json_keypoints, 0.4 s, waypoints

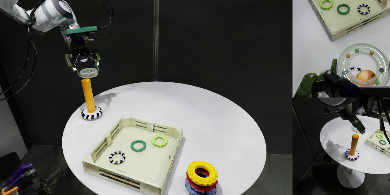R 551 269 229, -5 -64 -77, -100 9 -1, 85. Camera 175 -487 548, 61 63 -48, 72 -70 0
{"arm": {"points": [557.5, 345.9, 320.7, 603.6, 264.3, 229.4, 499.3, 273.7, 228.3]}}

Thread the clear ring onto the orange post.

{"arm": {"points": [550.3, 369.0, 316.1, 572.1, 287.1, 225.1, 507.4, 294.9, 225.9]}}
